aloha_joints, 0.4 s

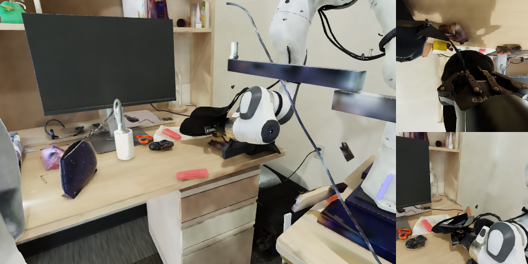R joints -17 37 33 -139 -154 105 156, 606 95 100, 94 -20 -27, 19 98 -5, 31. Camera -75 752 446, 70 -61 -37, -65 -76 0
[-0.305, 0.640, 0.576, -2.417, -2.684, 1.839, 2.727, 0.35]

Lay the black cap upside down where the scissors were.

[-0.321, 0.718, 0.582, -2.398, -2.745, 1.773, 2.741, 0.00]
